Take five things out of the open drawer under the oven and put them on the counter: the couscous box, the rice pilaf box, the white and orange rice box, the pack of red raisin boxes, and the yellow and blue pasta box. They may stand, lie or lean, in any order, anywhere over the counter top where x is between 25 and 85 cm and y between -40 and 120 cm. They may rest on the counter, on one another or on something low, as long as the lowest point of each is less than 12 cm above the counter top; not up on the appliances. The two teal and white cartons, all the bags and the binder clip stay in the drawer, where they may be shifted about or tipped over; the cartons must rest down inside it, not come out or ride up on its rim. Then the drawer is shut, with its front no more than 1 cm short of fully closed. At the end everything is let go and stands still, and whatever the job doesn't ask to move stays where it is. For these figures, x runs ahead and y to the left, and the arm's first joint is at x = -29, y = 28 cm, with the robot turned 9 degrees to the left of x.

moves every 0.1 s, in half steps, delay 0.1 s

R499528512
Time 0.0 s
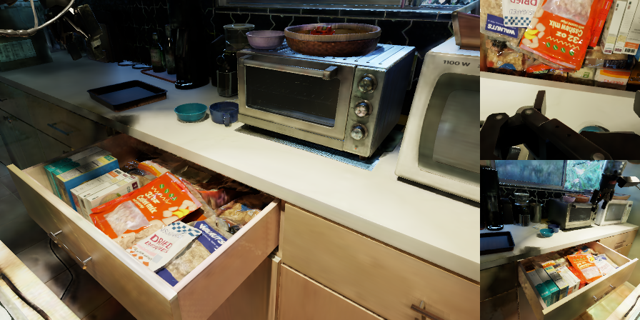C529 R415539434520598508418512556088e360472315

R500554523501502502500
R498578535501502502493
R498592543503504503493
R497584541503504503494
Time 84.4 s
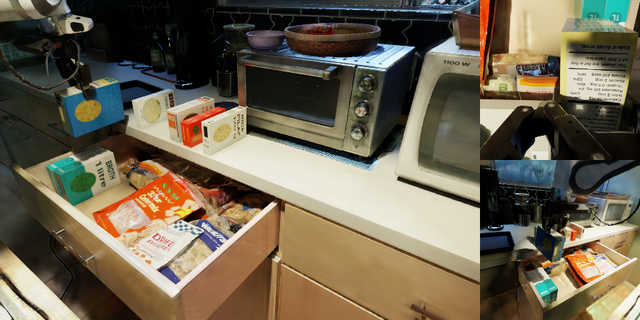C529 R381572483503600509420498560058e382473360

R554512595493504496490
R551514590495504496490
R552514594495504496490
R554516595495504496490
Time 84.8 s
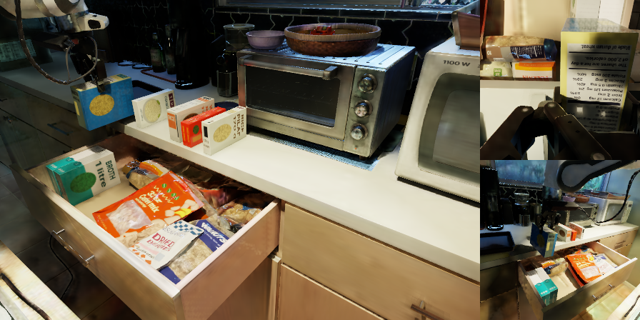C529 R387572494503600508420497560058e387479371

R551516590495504494490
R555518591495504494490
R559520592493502494490
R556520587493502494490
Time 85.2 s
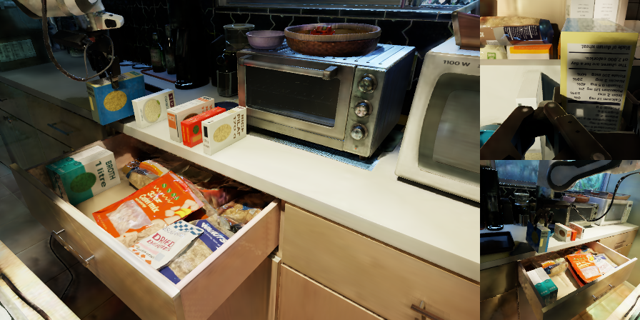C529 R394572506502600508422497562058e391486381

R557522583494502492490
R553522576496502493490
R547522568496502493490
R538520555496502493490
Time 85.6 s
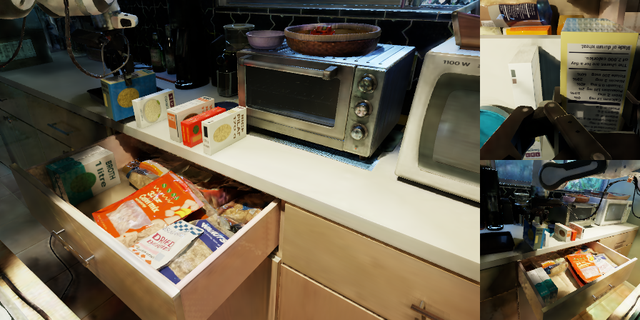C529 R401573516502600508422496563058e394495390

R533526545494502492490
R527528535494500492490
R523532528495500490490
R521532523495500490490
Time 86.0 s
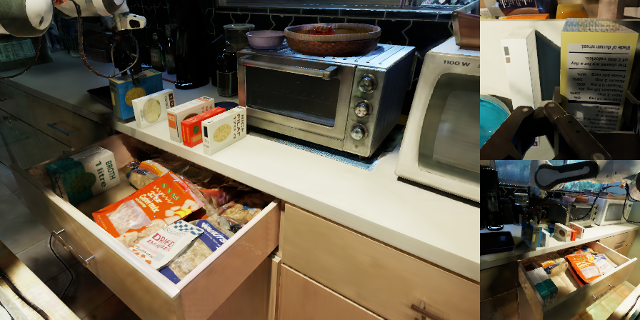C529 R405575521501600508423496563058e395502395

R518528518495500490490
R515528513495500490490
R512530508496500491490
R511532505495500490490
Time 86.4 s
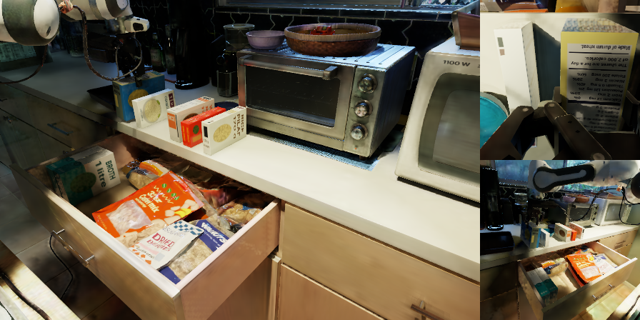C529 R406577524501600507422496563058e396505398

R512528503496500491490
R511522505496500491490
R511518505497500489490
R511516505497500489490
